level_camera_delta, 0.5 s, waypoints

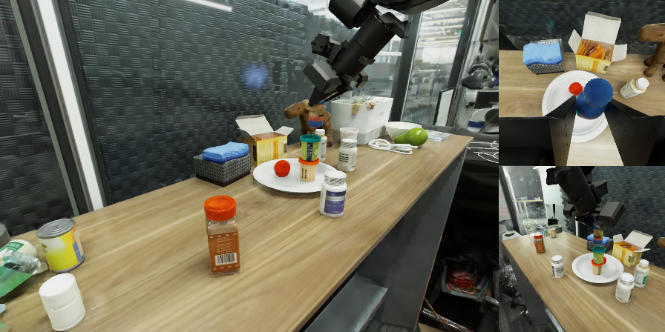R 152 79 603, -47 76 45, 69 1 72, 28. Camera 277, -1 36 93, 100 2 0

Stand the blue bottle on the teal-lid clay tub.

R493511503500500500494
